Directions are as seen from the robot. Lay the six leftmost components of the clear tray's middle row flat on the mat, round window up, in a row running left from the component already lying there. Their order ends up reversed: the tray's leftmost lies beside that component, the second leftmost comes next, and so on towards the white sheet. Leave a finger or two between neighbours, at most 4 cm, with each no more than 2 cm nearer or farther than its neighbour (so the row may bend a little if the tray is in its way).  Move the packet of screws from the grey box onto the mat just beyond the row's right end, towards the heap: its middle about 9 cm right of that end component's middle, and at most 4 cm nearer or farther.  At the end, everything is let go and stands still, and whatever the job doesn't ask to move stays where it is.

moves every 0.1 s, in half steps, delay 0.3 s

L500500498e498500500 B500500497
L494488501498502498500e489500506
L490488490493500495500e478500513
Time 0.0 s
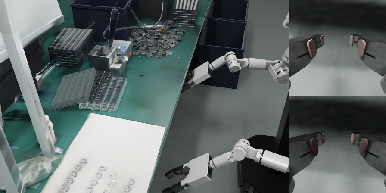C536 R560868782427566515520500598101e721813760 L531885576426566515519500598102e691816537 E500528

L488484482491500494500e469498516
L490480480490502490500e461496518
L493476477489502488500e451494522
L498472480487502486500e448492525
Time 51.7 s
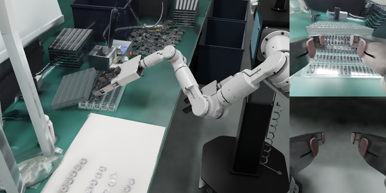C536 R576900771427567515519499598101e710772724 L440775651418555516516494599102e565746565 E500528

L506498497
hold
hold
L498500500
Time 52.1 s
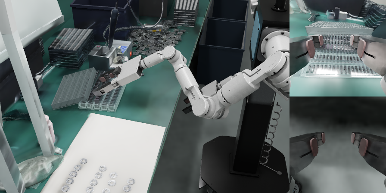C536 R576900771427567515519499598101e710772724 L440775651418555517516494599102e566746565 E500528

L496502501
hold
hold
L502498500
L504496499
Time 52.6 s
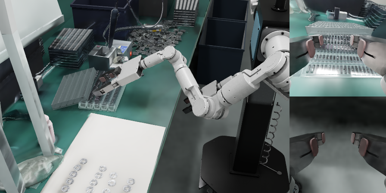C536 R576900771427567515519499598101e710772724 L440775651418555517516494598102e566746565 E500528

L498492502
L492488502
L494486501
L494486501
L496492501
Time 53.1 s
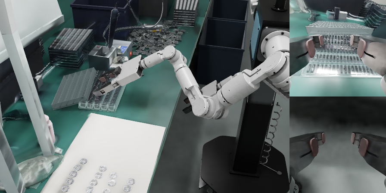C536 R576900771427567515519499598101e710772724 L440775650419556517516494599102e565746565 E500528

L498496500
hold
hold
L500492492
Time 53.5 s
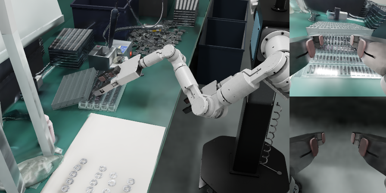C536 R576900771427567515519499598101e710772724 L439775651419556517516494599102e565745565 E500528

L498486480502500500500
L497484476504502499500
L497484476504502499500
L497484476504500499500
L500486478
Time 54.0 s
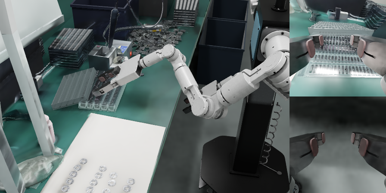C536 R576900771427567515519499598101e710772724 L439772648419556518516492598102e564746563 E500528

L497494476504500499500
L495502474506502501500
L496506470506502501500
L496506470506500499500
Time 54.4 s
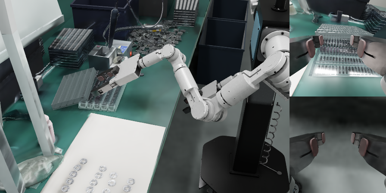C536 R576900771427567515519499598101e710772724 L439770642420556519516489598102e564747558 E500528

L496504470506500499500
L496504470506502499500
L496506470506502499500
L496504480
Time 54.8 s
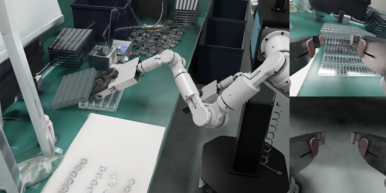C536 R577900771427567515520499598101e710772724 L438771637420555523517484597102e566750551 E500528

L497504482504500499500
L498502478506502499500
L497504476
L496504478504500499500
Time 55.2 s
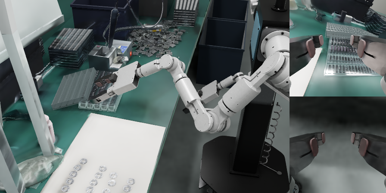C536 R576900771427567515519499598101e710772724 L437772632421555526518480596102e567752544 E500528

L496504480
L498504480504500499500
L499502484
L497502486504502499500
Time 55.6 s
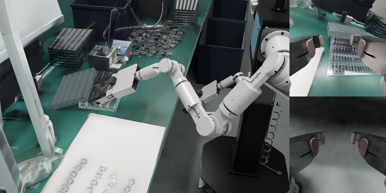C536 R576900771427567515519499598101e710772724 L437773628421555528518477596102e568753540 E500528

L498500488
L497502486
L498502490502500500500
L498500490
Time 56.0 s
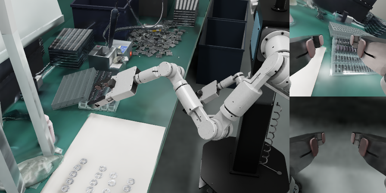C536 R576900771427567515519499598101e710772724 L436774625422554530519474595102e569754536 E500528

L498500490
L499500494
L500502498
L500504498502500500500
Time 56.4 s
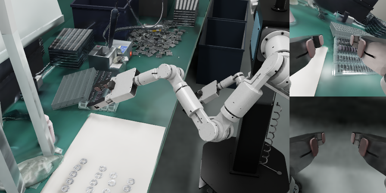C536 R576900771427567515519499598101e710772724 L436774623422554531519473594102e570754534 E500528

L501504496
L501504496
L500504498
L500504498
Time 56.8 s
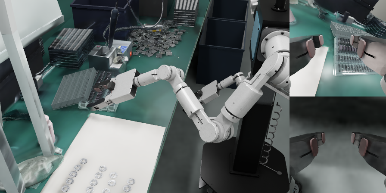C536 R576900771427567515519499598101e710772724 L436775622422554531518472594102e571755533 E500528

L500504498
L500504498
L500504498
L499504496
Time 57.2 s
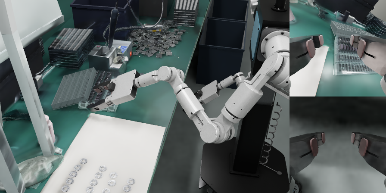C536 R576900771427567515519499598101e710772724 L436776622422554532519472594102e571755533 E500528

L499502496
L499504496
hold
hold
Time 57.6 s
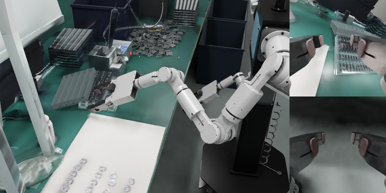C536 R576900771427567515519499598101e710772724 L436777622422554532519472594102e572756532 E500528

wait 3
L502502500
L502504500
L504506499
L504506497
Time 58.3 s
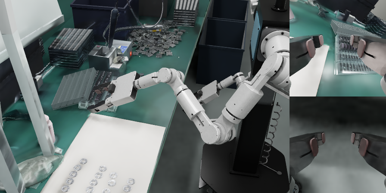C536 R576900771427567515519499598101e710772724 L436778621422554532519472594102e572756532 E500528

L502506500
L502504500
L502504500
L502504500
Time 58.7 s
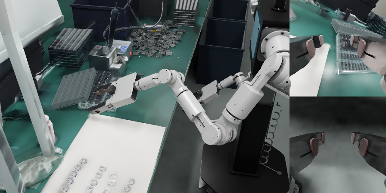C536 R576900771427567515519499598101e710772724 L437779621422554532519472594102e573757532 E500528

L500504500
L500504500
L502504500
hold
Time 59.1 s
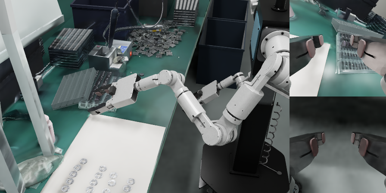C536 R576900771427567515519499598101e710772724 L437780621422554532519472594102e573757532 E500528

L500504500
L498504500
L498504500
hold
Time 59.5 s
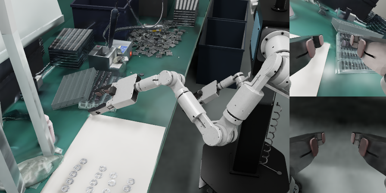C536 R576900771427567515519499598101e710772724 L437780621422554532519472594102e574757531 E500528

hold
hold
hold
L498500500
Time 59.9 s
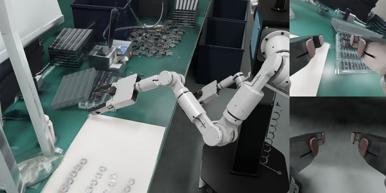C536 R576900771427567515519499598101e710772724 L437781621422554532519472594102e574758531 E500528

L496500501
L496500501
L494500501
L494500501
L496502501
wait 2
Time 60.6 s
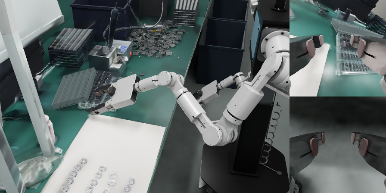C536 R576900771427567515519499598101e710772724 L436781621422553532519472594102e574757532 E500528

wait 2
L496500501
L494500501
L496500501
L496500499
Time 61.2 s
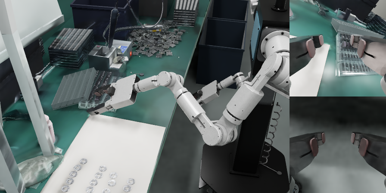C536 R576900771427567515519499598101e710772724 L435781621422553532519472594102e573757532 E500528

L496500499
L494500501
L496500501
hold
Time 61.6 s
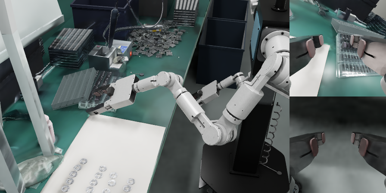C536 R576900771427567515519499598101e710772724 L435781621422553532519472594102e573757532 E500528

hold
hold
hold
L500494500
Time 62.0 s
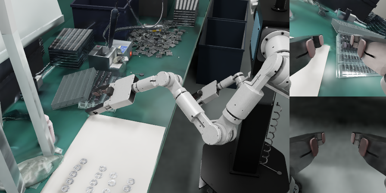C536 R576900771427567515519499598101e710772724 L434781621422553532519472594102e573757532 E500528

L502490500
L504486499
L506482499
L510482498
L510482498
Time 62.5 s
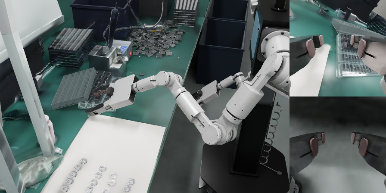C536 R576900771427567515519499598101e710772724 L434781621422554531518472594102e573756532 E500528

L506490499
L502496500
hold
hold
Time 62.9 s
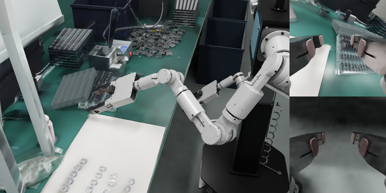C536 R576900771427567515519499598101e710772724 L436778620422554531518472594102e572756532 E500528

hold
L490504502
L481512506
L486506503
L500506500
L504510499
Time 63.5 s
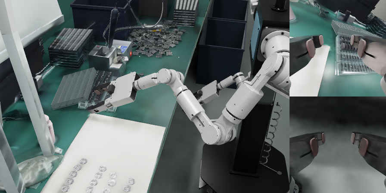C536 R576900771427567515519499598101e710772724 L434779621422554531518472594102e572756532 E500528

L504512499
L504510499
L500506500
L496504501
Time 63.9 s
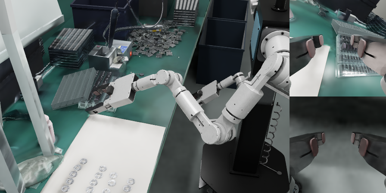C536 R576900771427567515519499598101e710772724 L434780621422554532519472594102e572756532 E500528

L496502501
L496502501
hold
hold
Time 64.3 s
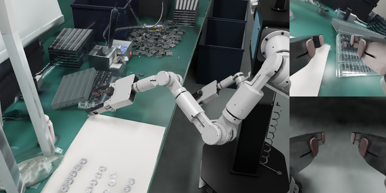C536 R576900771427567515519499598101e710772724 L434781621422554532519472594102e573757532 E500528

L502498500
L506496499
L504496499
hold
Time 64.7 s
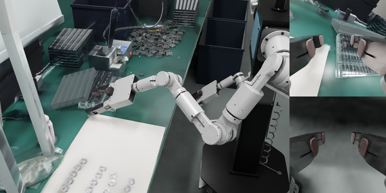C536 R576900771427567515519499598101e710772724 L434781621422554532519472594102e573757532 E500528

L496502501
L494504501
hold
hold
L502496500
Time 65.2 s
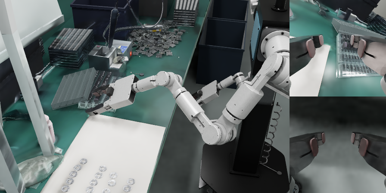C536 R576900771427567515519499598101e710772724 L434781621422554532519472594102e573757532 E500528

L506496499
L500492500
L496488501
L494484501
L494482501
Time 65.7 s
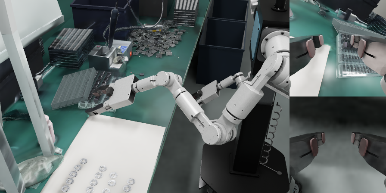C536 R576900771427567515519499598101e710772724 L434781621422554531518472594102e572756532 E500528

L500486500
L504494499
L504496499e500498488
L504496499e500498488
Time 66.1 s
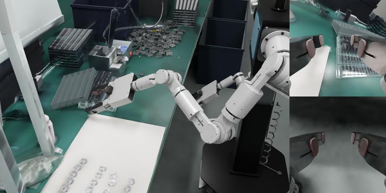C536 R576900771427567515519499598101e710772724 L433779621422554531518472594102e571755532 E500528

L504496497
L504496499
L504496499
L504496499
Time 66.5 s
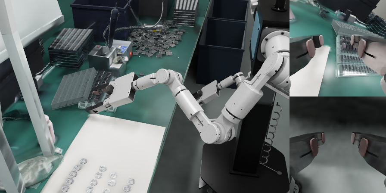C536 R576900771427567515519499598101e710772724 L434778621422554531519472594102e571755532 E500528

L504496499
L504496499
L504496499
L504496499
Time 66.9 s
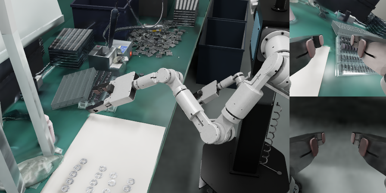C536 R576900771427567515519499598101e710772724 L435777621422554531519472594102e571755531 E500528

hold
hold
hold
hold
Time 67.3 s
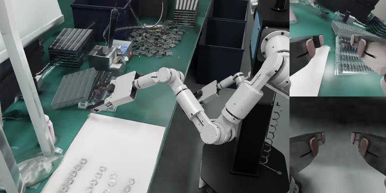C536 R576900771427567515519499598101e710772724 L436776621422554532519472594102e571755531 E500528

L504506499
L506512499
L504512499
L504508499
L502508500
L500510500
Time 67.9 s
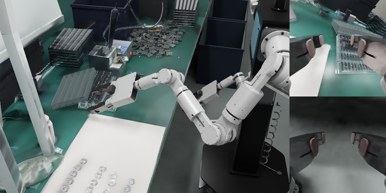C536 R576900771427567515519499598101e710772724 L437779620422554531518472594102e572756531 E500528

L500508500
L500506500
L498504500
L496504501
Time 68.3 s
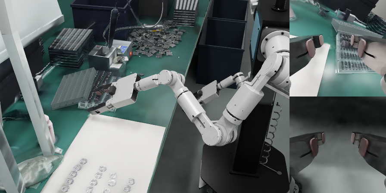C536 R576900771427567515519499598101e710772724 L437780621422554532519472594102e573757531 E500528

hold
L498502500
L496500501
L494500501
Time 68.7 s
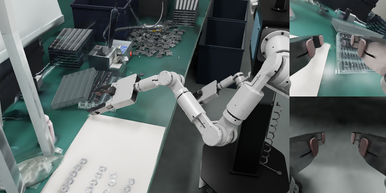C536 R576900771427567515519499598101e710772724 L437781621422554532519472594102e573757531 E500528

L494500501
L496500501
L496500501
L494502501e497496493
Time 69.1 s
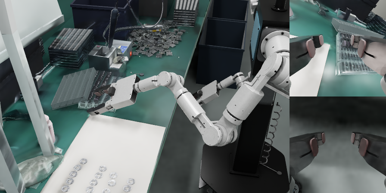C536 R576900771427567515519499598101e710772724 L436781621422553532519472594102e573757531 E500528

L496502501e496494491
L496500501
L494500501
L494500501
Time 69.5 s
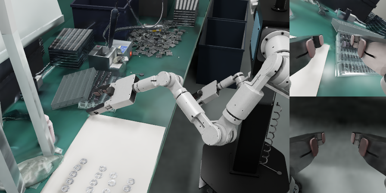C536 R576900771427567515519499598101e710772724 L435781622422553532519471594102e572756531 E500528

hold
hold
hold
hold
